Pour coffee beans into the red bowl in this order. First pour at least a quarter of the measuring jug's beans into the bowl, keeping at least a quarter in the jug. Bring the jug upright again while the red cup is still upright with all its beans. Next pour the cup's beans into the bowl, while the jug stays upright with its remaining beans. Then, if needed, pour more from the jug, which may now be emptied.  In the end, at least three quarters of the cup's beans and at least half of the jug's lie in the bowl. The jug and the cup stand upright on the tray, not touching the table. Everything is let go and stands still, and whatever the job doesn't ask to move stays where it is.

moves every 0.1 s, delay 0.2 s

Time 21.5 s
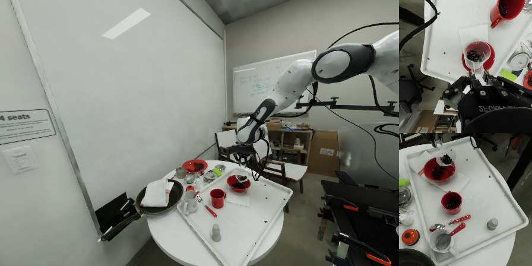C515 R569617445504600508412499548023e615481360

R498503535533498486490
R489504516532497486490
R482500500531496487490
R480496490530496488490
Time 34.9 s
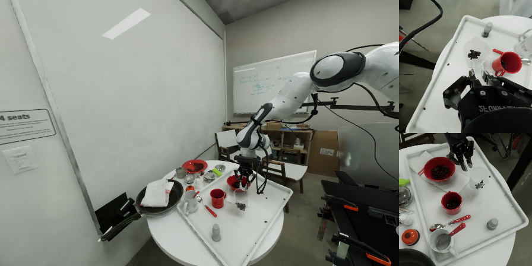C515 R556633402474585454412499547023e626488373

R488538483490502504490
R489530487492502504490
R490523488492502503490
R491519487493502503490
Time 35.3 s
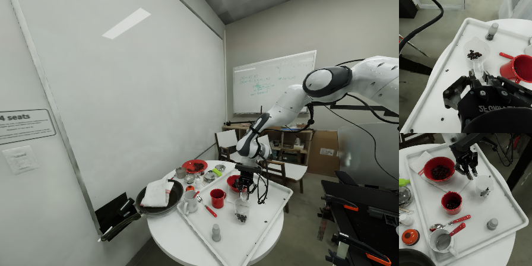C515 R555643397472581448412499547023e626497378

R492516486493502502490
R493514485493502502490
R494513484493502502490
R495513484493502502490
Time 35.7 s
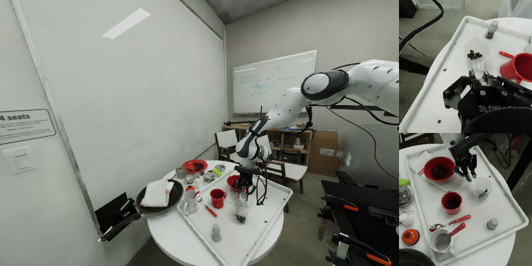C515 R554645398471580448412499547023e625500379

R495513484493502502490
R496513487494502502490
R496509492496501501490
R497505497
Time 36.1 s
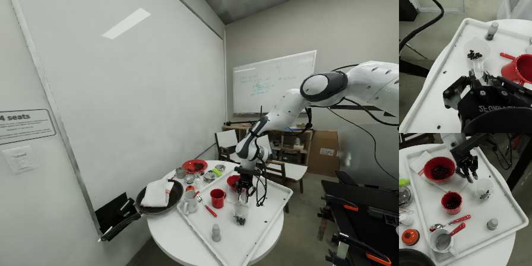C515 R553647395469578446412499548023e625501379

hold
hold
hold
hold
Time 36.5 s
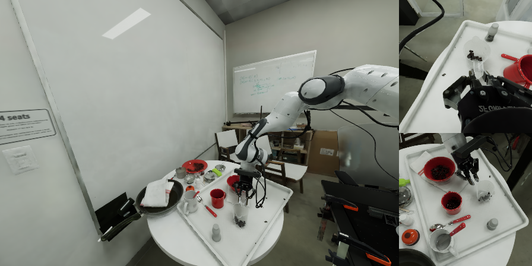C515 R552648394468576443413500549024e625504380

hold
R501500500501500500534
R501500500501500500534
R501500500501500500534
